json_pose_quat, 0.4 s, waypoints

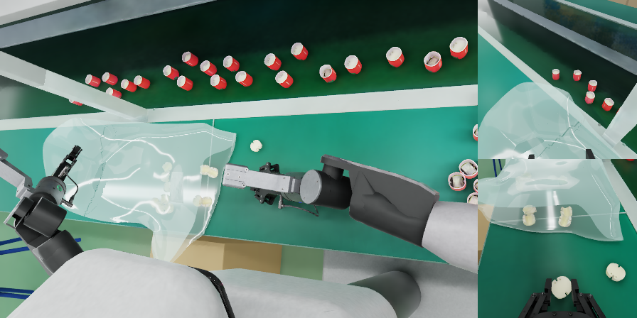R 247 227 35, 9 81 -58, 99 -12 -1, 25. L 263 667 205, 51 57 -64, 75 -67 0, 70. Camera 155 -208 866, 15 50 -85, 9 -87 -49
{"right": {"position": [0.247, 0.227, 0.035], "rotation": [0.307, -0.667, -0.587, -0.341], "gripper": 0.025}, "left": {"position": [0.263, 0.667, 0.205], "rotation": [0.173, -0.827, -0.370, -0.387], "gripper": 0.070}}

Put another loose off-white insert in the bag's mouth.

{"right": {"position": [0.232, 0.314, 0.030], "rotation": [0.333, -0.624, -0.624, -0.332], "gripper": 0.015}, "left": {"position": [0.263, 0.666, 0.205]}}
